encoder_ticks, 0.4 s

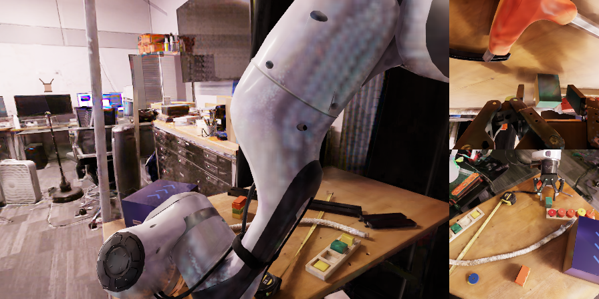R joints 50 31 -19 -117 -57 135 128, 575 201 27, 46 -56 -69, 76 65 -2, 55. Camera 136 475 469, 71 -66 -25, -69 -73 -2
2619,2400,1834,717,1402,3584,3510,55

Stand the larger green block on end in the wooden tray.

2611,2406,1833,722,1401,3608,3512,13
